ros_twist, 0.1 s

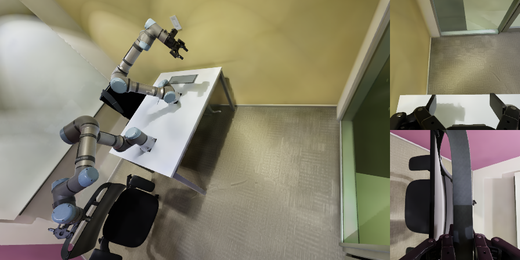R 179 -887 313, -65 -24 -72, -73 -6 68, 27. L 373 344 425, 49 2 -87, 1 -100 -1, 88. Camera 1159 -544 970, -56 37 -74, 82 38 -42

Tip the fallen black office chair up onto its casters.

right_twist: {linear: {x: -0.057, y: -0.010, z: 0.020}, angular: {x: 0.02, y: -0.06, z: 0.00}}
right_gripper: {position: 0.000}
left_twist: {linear: {x: 0.000, y: 0.000, z: 0.000}, angular: {x: 0.00, y: 0.00, z: 0.00}}
left_gripper: {position: 0.088}
